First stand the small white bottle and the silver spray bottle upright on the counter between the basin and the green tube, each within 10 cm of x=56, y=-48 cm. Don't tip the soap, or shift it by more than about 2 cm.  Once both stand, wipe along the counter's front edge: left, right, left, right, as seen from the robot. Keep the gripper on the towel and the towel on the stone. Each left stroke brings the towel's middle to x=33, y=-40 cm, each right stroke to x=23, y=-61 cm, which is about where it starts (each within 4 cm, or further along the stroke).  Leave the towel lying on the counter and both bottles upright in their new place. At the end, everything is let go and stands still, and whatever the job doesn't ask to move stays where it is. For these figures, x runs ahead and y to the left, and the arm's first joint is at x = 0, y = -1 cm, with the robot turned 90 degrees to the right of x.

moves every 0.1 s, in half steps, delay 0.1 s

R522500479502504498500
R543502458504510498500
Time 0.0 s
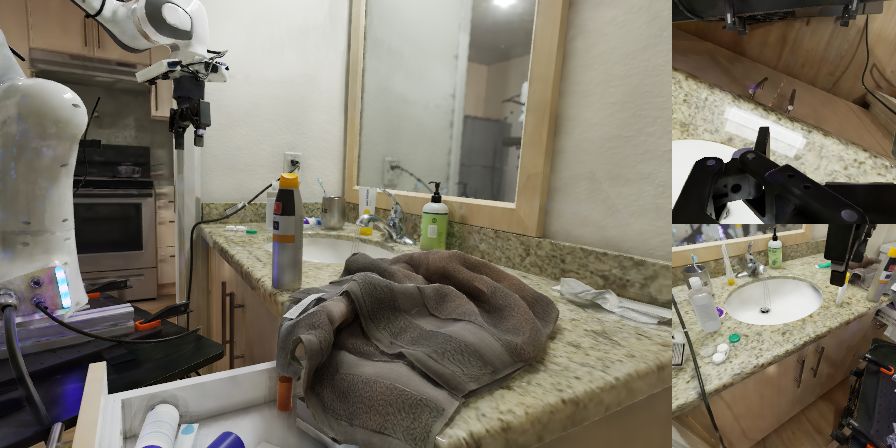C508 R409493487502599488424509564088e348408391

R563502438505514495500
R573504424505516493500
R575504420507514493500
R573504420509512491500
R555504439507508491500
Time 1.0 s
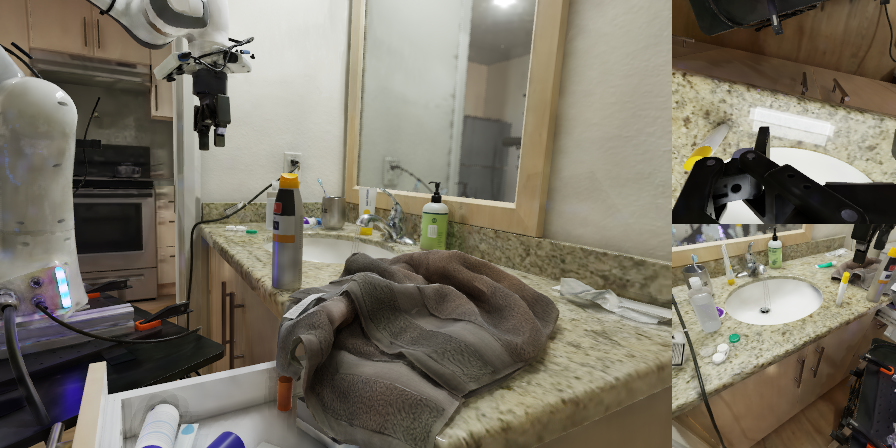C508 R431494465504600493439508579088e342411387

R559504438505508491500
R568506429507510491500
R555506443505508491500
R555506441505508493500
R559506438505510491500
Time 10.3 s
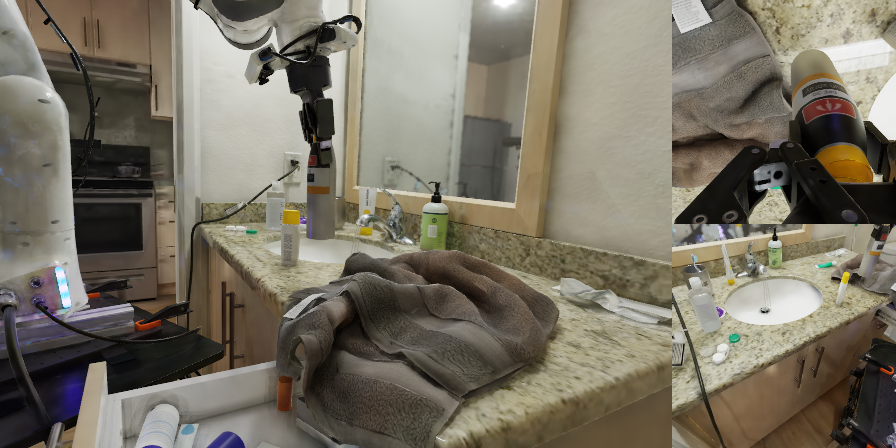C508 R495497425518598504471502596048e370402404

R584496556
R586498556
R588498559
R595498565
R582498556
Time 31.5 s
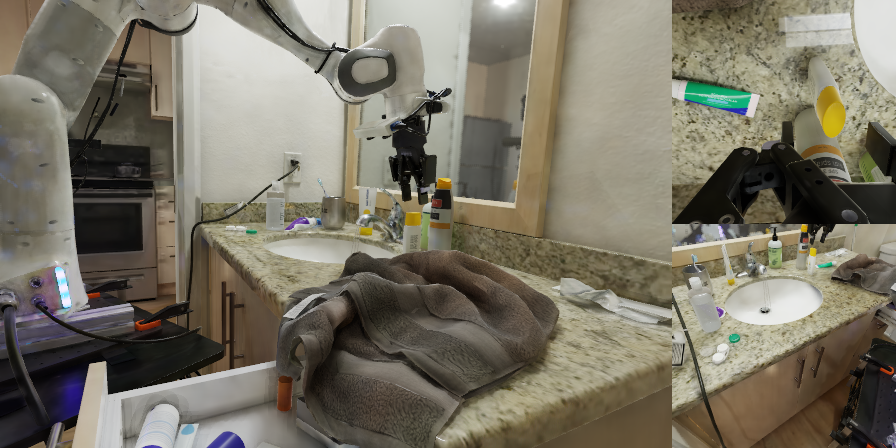C508 R541513459517598508460499591057e417420437

R470504419491508509500
R472514419491506509478
R471514417493506509478
R472512405493506509480
R474508421493504509491
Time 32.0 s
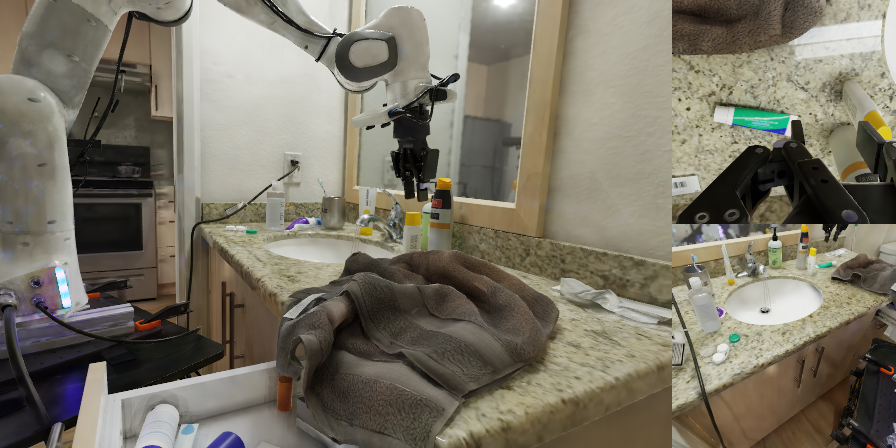C508 R540514444514599506464500593035e415418433

R472508419493504509500
R471510417493504509500
R470514409493506509500
R474512425495504509500
R474512421495504509500
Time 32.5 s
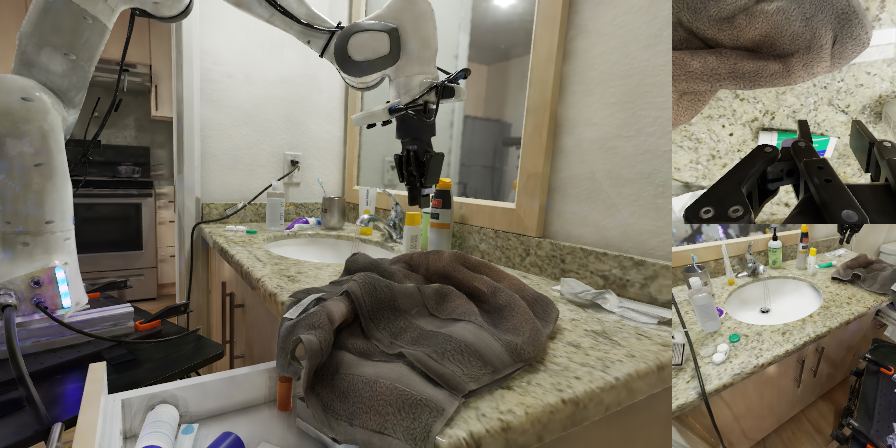C508 R538515428511599504468500595035e416417429

R474512419495504509500
R472514409495506509500
R475512427495506509500
R476512424495506509500
R478514422495506509500
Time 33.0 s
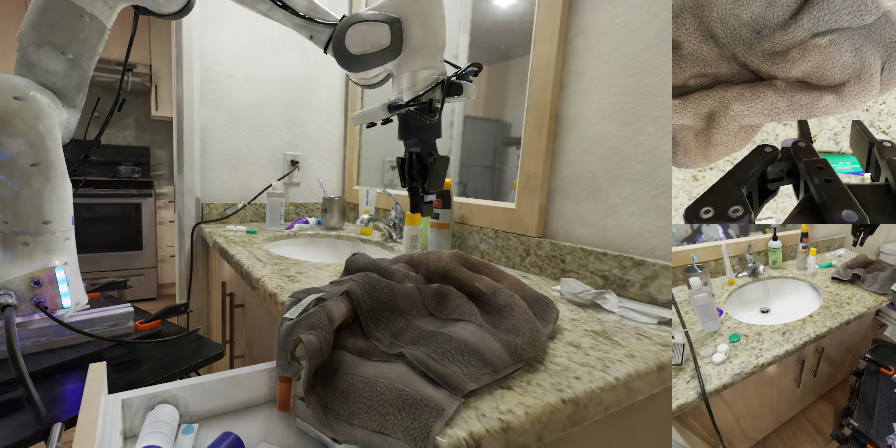C508 R536517413509600503472500596035e417417425

R477516412495506511500
R481516426495504509500
R482520424495504509500
R486522421495506511500
R485522415495506511500
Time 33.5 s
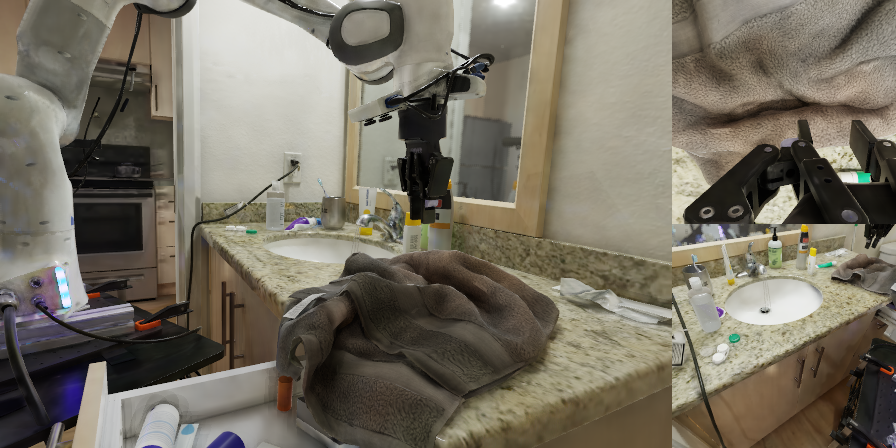C508 R533519399506600502475500597035e418417422

R491520427495506509500
R496516434495504509500
R497514446495504509500
R500512454497504508500
R501510458497504506500
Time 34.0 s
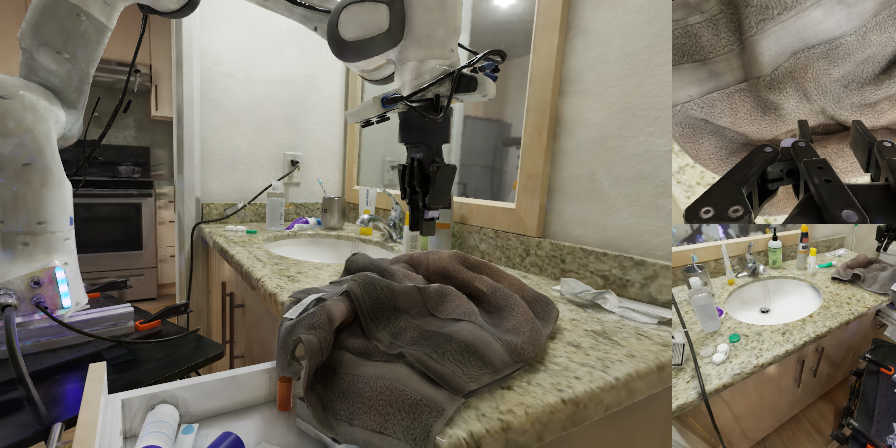C508 R530521387503600501478500598035e419419419

R503510463497502506500
R502508469497502506500
R503508475497502506500
R503508475497502506500
R503508475497502506500
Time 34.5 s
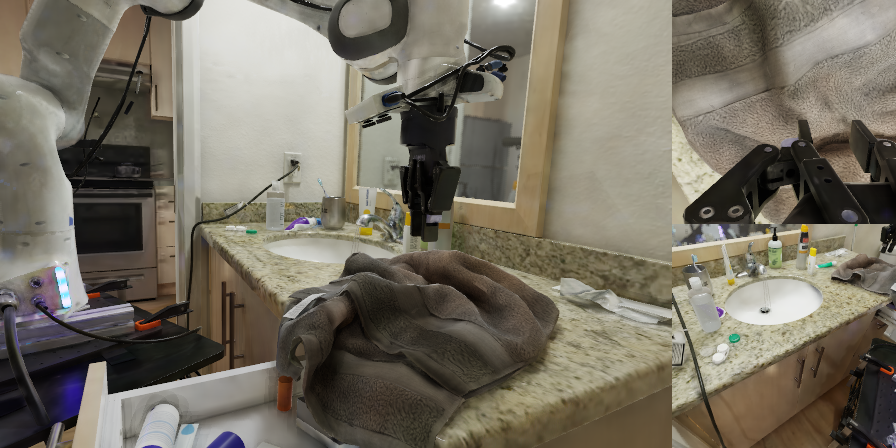C508 R530522382502600500479501598035e421420418

R503508475497502506500
R503508479
R504506485
R503506492
R503504494
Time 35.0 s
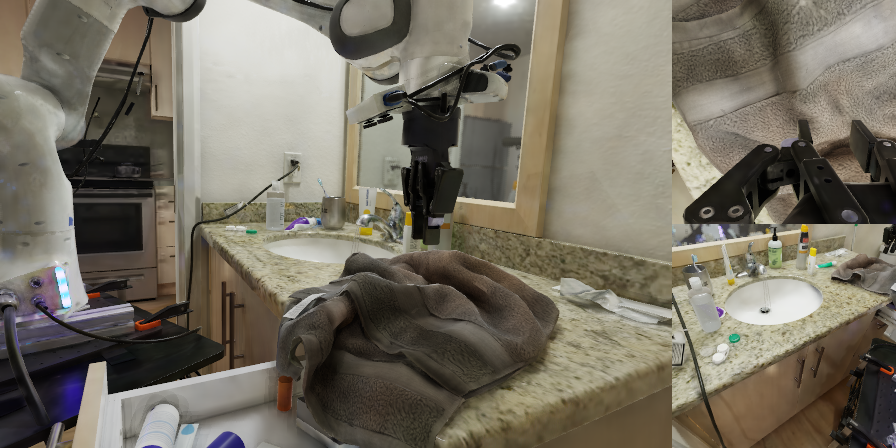C508 R530522380502600499480501598035e422420417

R503504494
R503504494
R503504494
R503504496
R502504498
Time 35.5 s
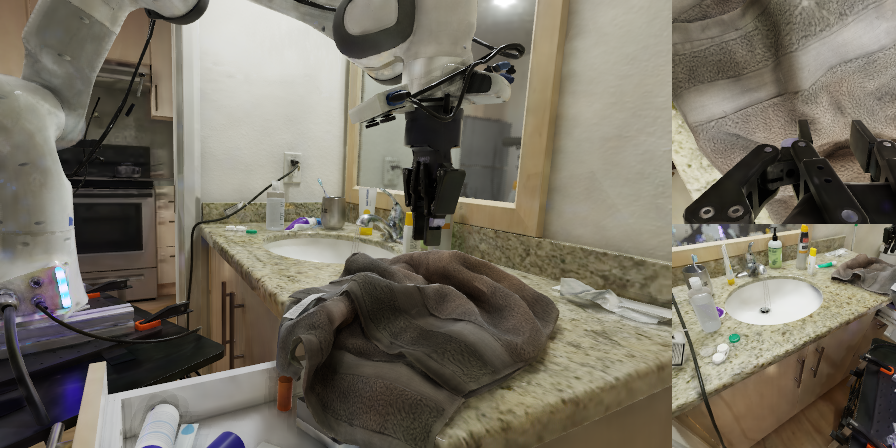C508 R530523379500600499480501598035e423421417

hold
hold
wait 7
R496518502
R496536502
R496548502
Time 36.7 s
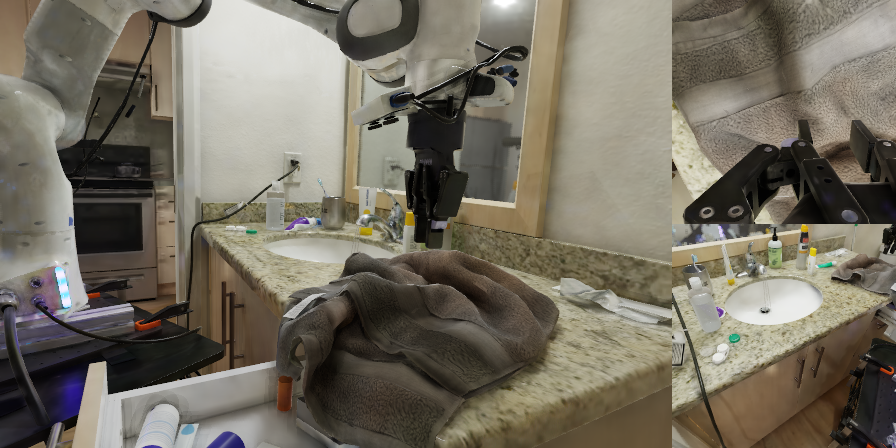C508 R530524379499600498480501598035e424422417

R498544502
R502544504
R505540505
R507536505503500494500
R507534505503500494500
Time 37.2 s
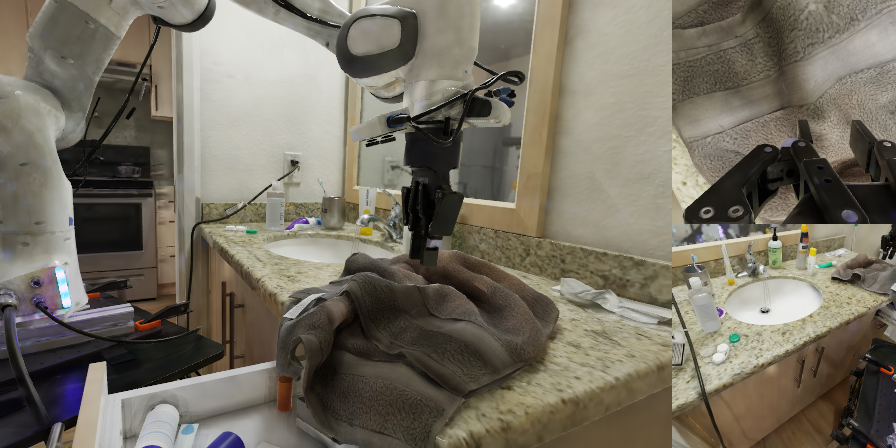C508 R529530378497600498480502598035e425424418

R505532505503500494500
R505532505
R505532505
R505528505
R505522505
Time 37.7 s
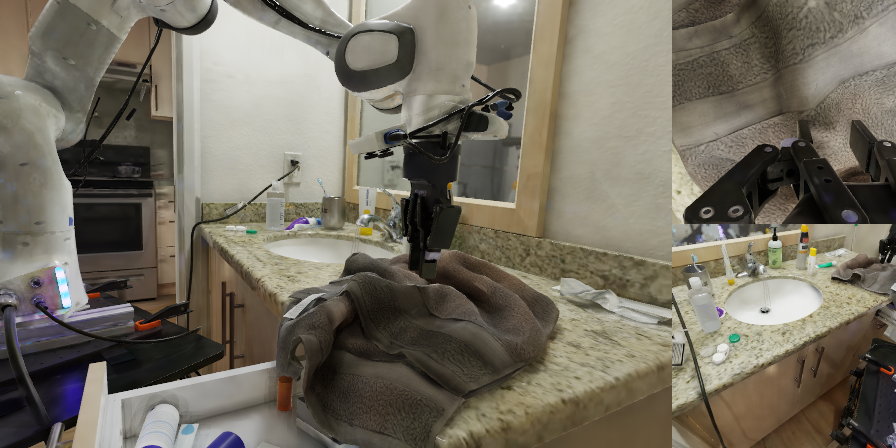C508 R529534379498600498481502598035e426425418

R504518503
R504516503
R504516503
R504514503
R502510504
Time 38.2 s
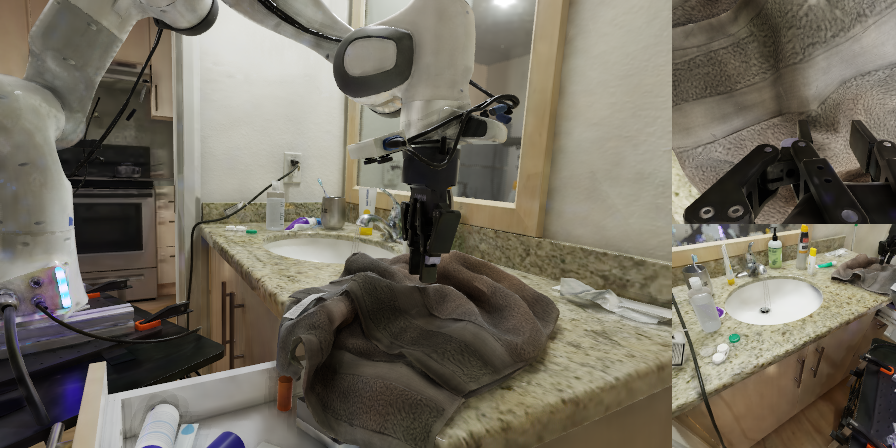C508 R530535379499600498481502598035e427425418

R502510504
R502508504
R502508504
R502508504
R502508504
R502508504
R502508504
R502508504
R502508504
R502508502
R502508502500500500465
R500508502500500500465
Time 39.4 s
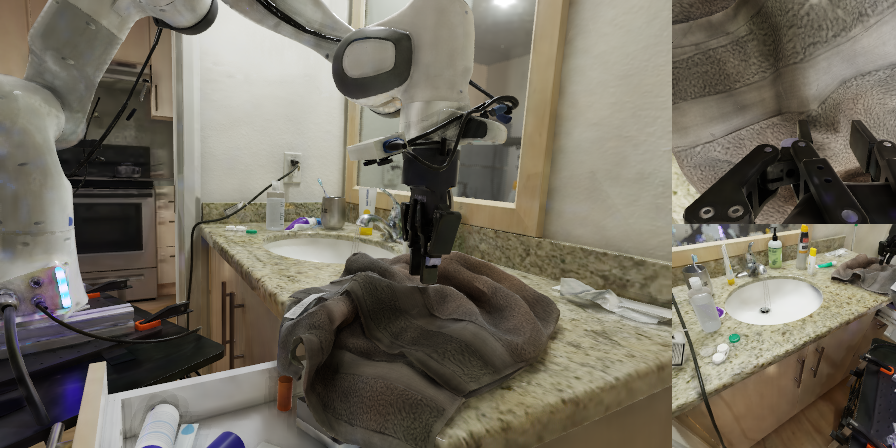C508 R530535379500600499481501598033e426425418

R500508502500500500467
R499510494498500500478
R498512498498500502488
R496510500498500502491
R496508500500500502491
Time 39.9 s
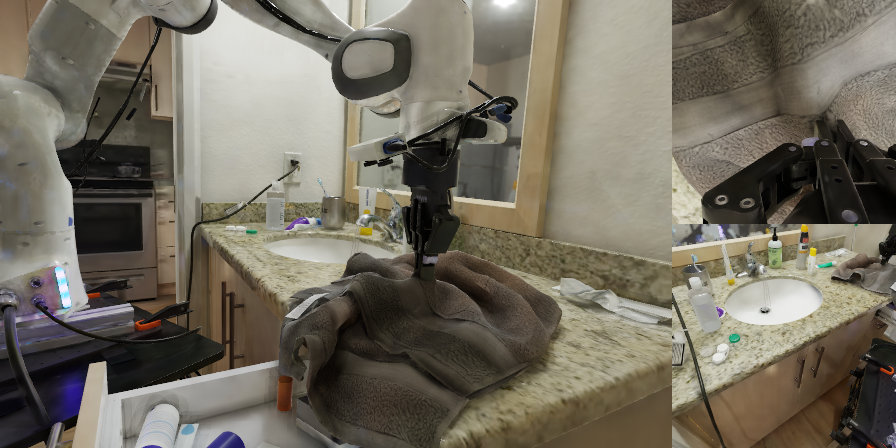C508 R530535379501600499481501598009e426424418

R496508500500500502491
R496508500
R496508500
R496506500
R496506500
R496506500
R496506500
R496506500
R496506500
R496506500
R496506500
R496506500
R496506500
R498506500
R496506500
R498506500
R496506500
R498506500
R474506519
R450506538
R427506558
R423504560
R413504579501502508491
R411506592501504508491
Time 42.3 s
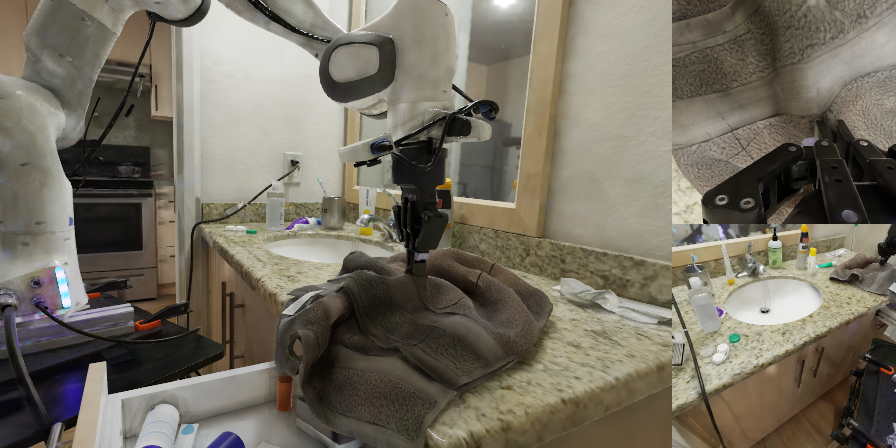C508 R526535385503600499480502598009e422421419

R414506587499504508491
R413506592499504508491
R411506594499504508491
R416506585499504508491
R414506587501502506491
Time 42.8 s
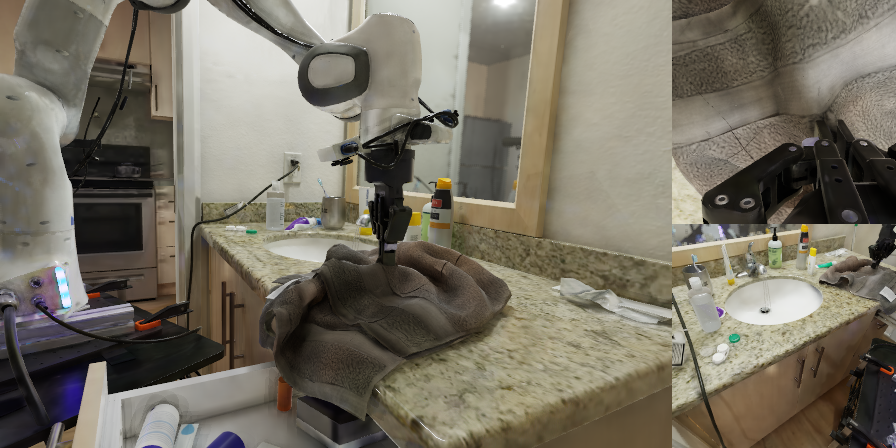C508 R518535400503600499480502598009e414415422

R414504587501502506491
R418504583499504506491
R416504587499504506491
R418504589499504506491
R422504582501502506491
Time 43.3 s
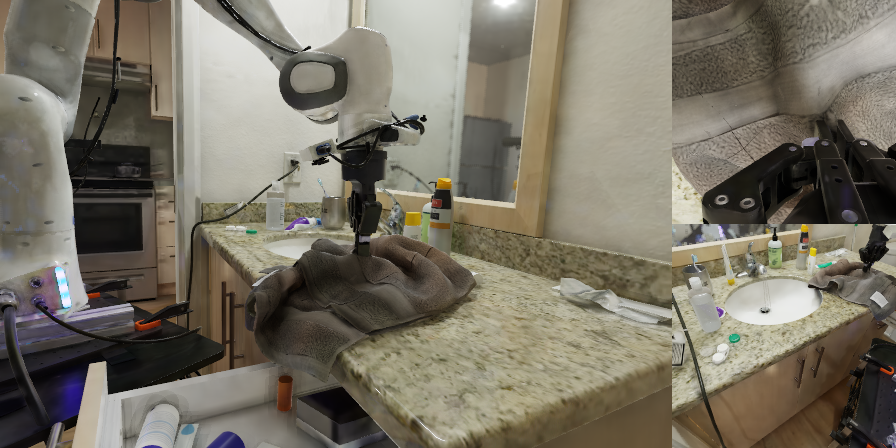C508 R509535414502600499480502598009e406410424

R424504582501502506491
R424504582
R429504573
R434504567
R460504517
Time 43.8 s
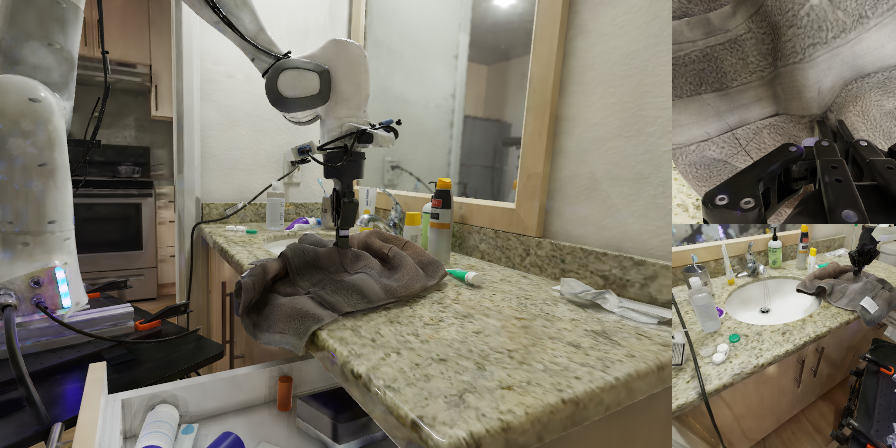C508 R501535428501600500480501598009e400408424

R486504471
R508504435497504504491
R513504430
R527504412
R540504398
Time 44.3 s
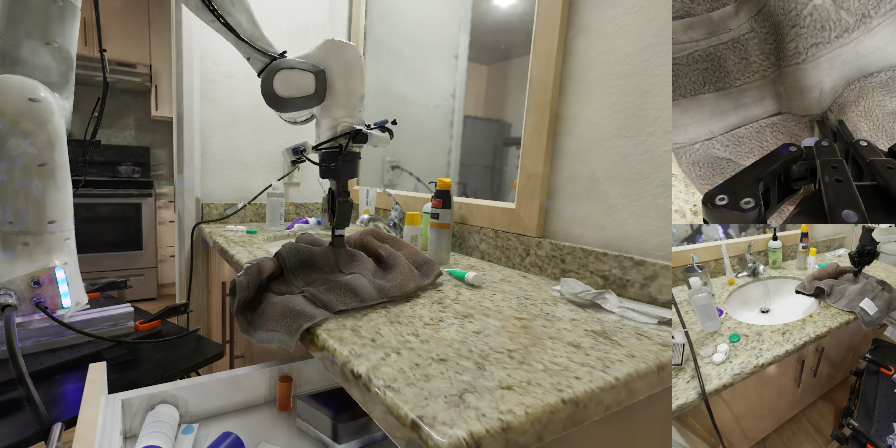C508 R501534425501600500481500598009e400408423

R550504387
R546504400
R550504399
R552504401
R559504392
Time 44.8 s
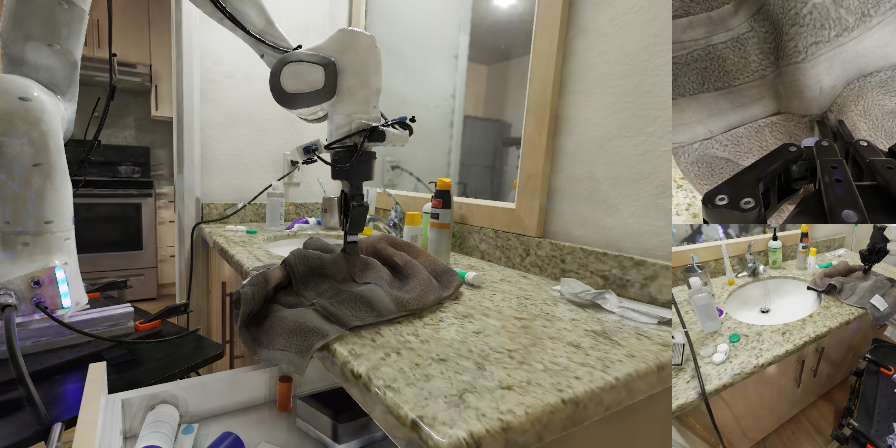C508 R508535411501600500481500598009e405410422

R552504403
R554504400
R556504398
R559504390
R552504403
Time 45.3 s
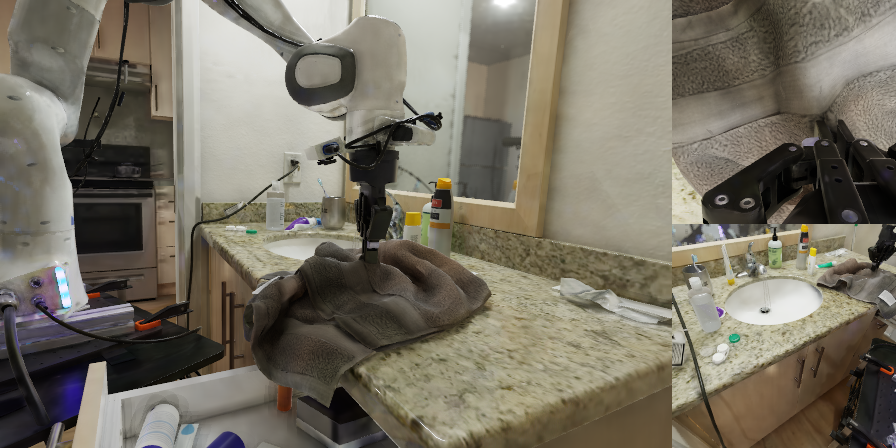C508 R515535397501600500481500598009e413414421

R552504401
R554504399
R554504400
R555504396
R555504396
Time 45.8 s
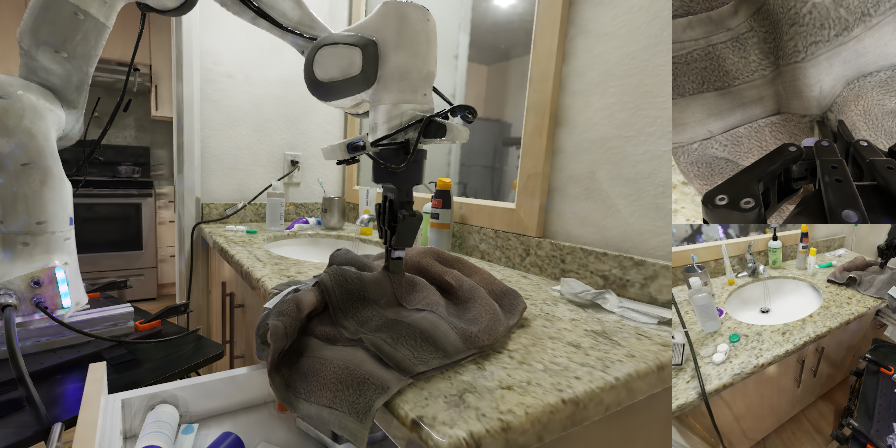C508 R522535384501600500481500598009e420419418

R553504405
R550504413
R524504463
R499504508
R477504545
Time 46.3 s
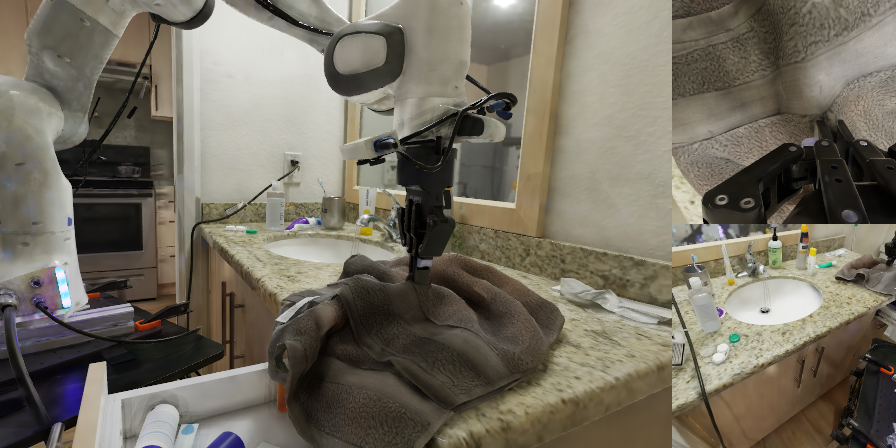C508 R527535374500600499482501598009e425423416

R474504552
R459502576
R443504594
R431504605
R431504591
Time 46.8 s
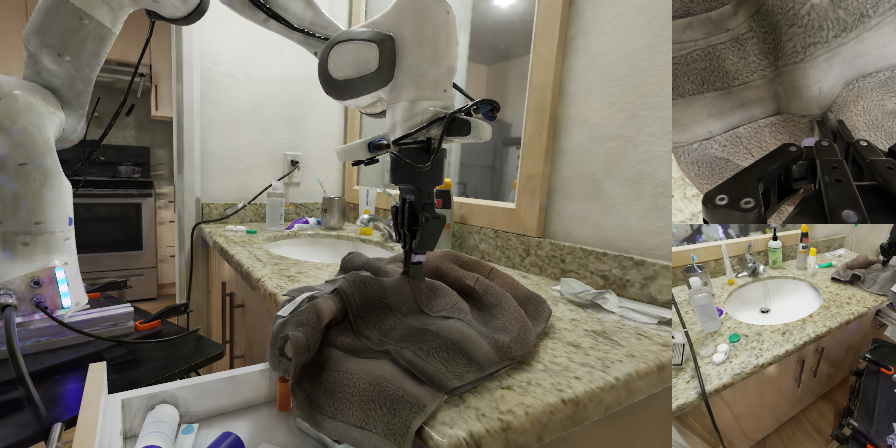C508 R526535384502600498480502598009e422421418

R424504588501502506491
R422504586501504506491
R417504591501504506491
R423504578501504506491
R421504580499502506491
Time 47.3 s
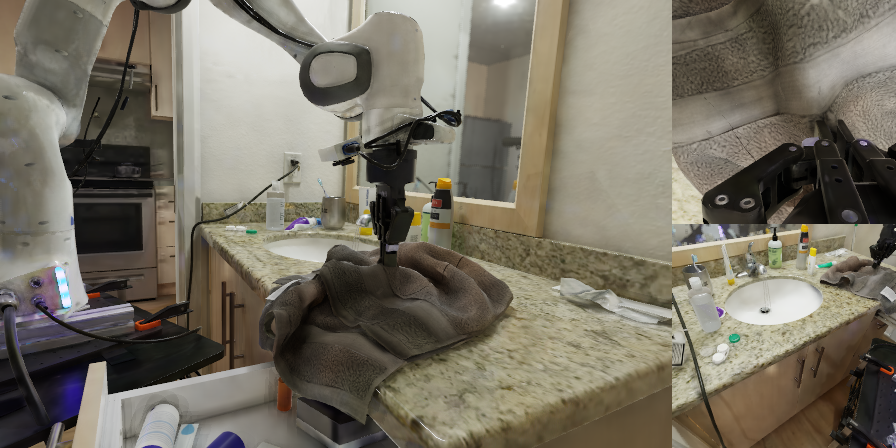C508 R518535398502600499480501598009e414415421

R420504583499502506491
R419504591499504506491
R425504578501504506491
R425504580501504506491
R423504580
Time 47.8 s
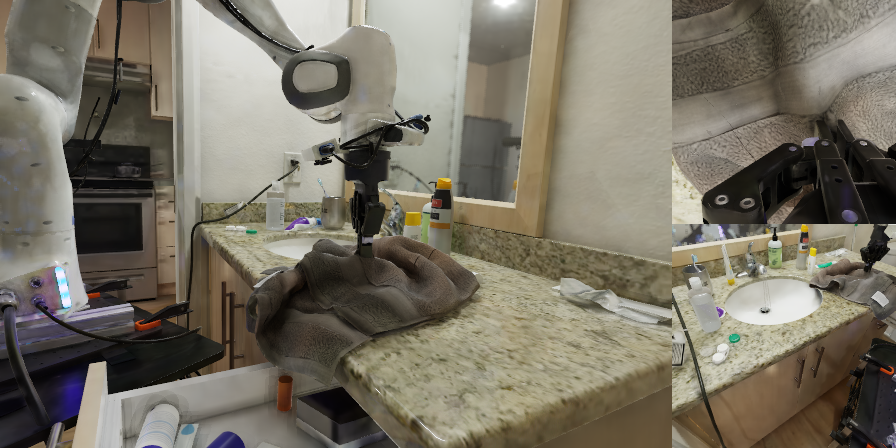C508 R511535412502600499480501598009e407411423

R425504578
R424504582
R424504584
R429504575
R434504567
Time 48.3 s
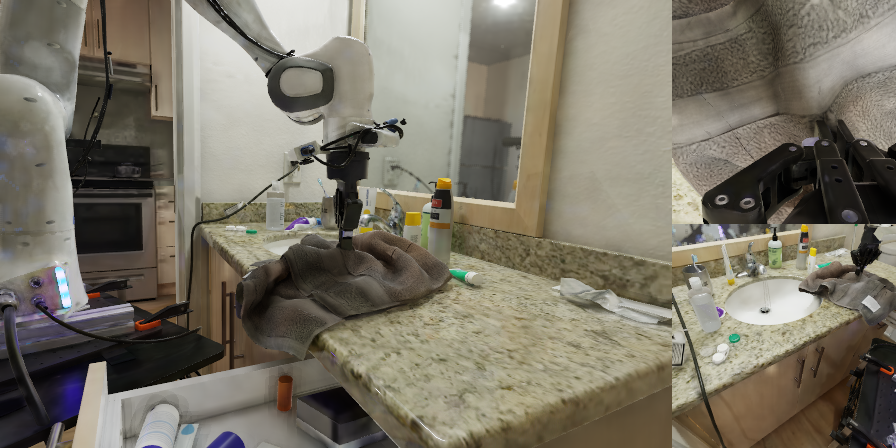C508 R503535426501600500480501598009e401408424

R462504517
R486504471
R508504435
R513504430
R527504410
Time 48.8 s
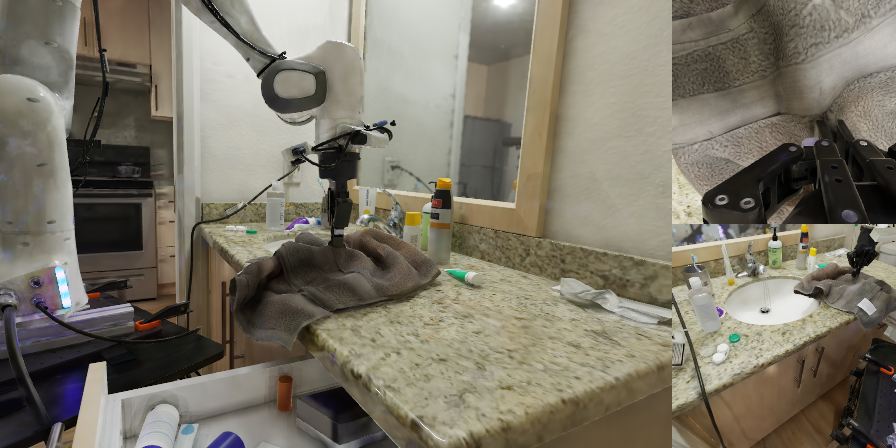C508 R501535427501600500481500598009e400408423

R539504396
R550504385
R548504399
R550504401
R554504400
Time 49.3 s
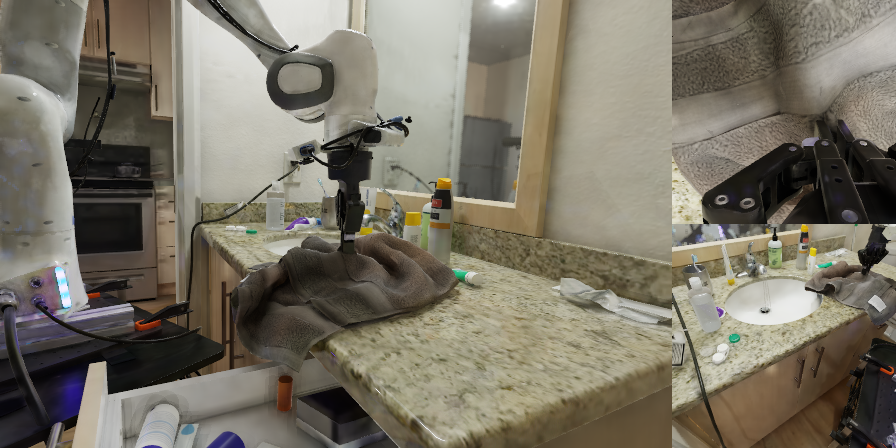C508 R506535413501600501482500598009e404409422

R559504392
R552504403
R554504400
R556504398
R559504390
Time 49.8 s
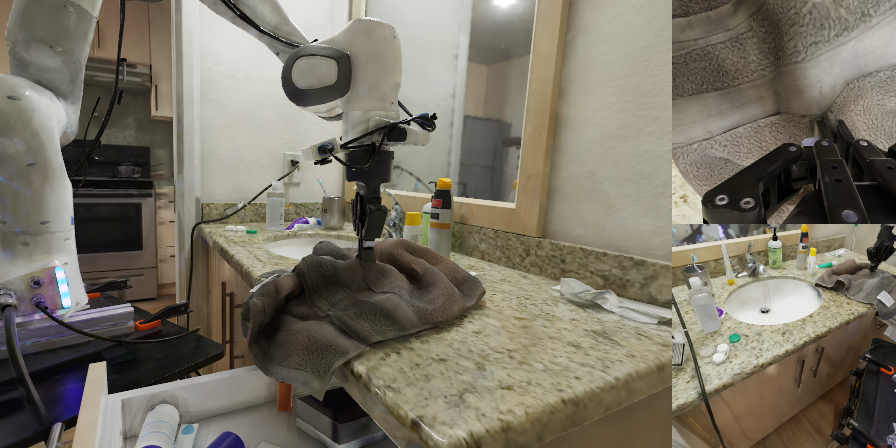C508 R513535400501600501482499598009e411413420

R552504401
R552504401
R551504407
R547504411
R544504418
